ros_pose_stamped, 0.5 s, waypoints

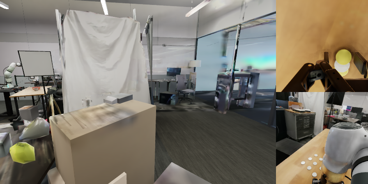R 487 251 15, 0 0 -100, 75 66 0, 46. Camera 2899 -3476 615, 7 98 -20, 100 -7 0
pose: {position: {x: 0.4870, y: 0.2505, z: 0.0150}, orientation: {x: 0.412, y: 0.911, z: 0.000, w: 0.001}}
gripper: {position: 0.0458}

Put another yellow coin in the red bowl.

pose: {position: {x: 0.4865, y: 0.2519, z: 0.0117}, orientation: {x: 0.418, y: 0.908, z: 0.000, w: 0.004}}
